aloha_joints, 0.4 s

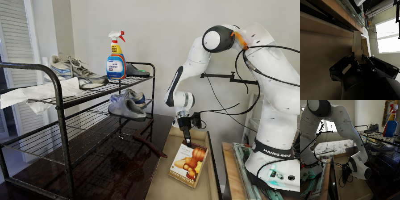R joints -12 36 -19 -127 40 99 -66, 315 -49 -6, -34 80 -49, 13 56 82, 26. Camera 287 674 436, 33 -90 -27, -93 -36 5
[-0.206, 0.621, -0.337, -2.213, 0.696, 1.730, -1.147, 0.29]

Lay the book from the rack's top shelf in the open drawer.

[-0.215, 0.639, -0.322, -2.274, 0.709, 1.907, -1.390, 0.64]
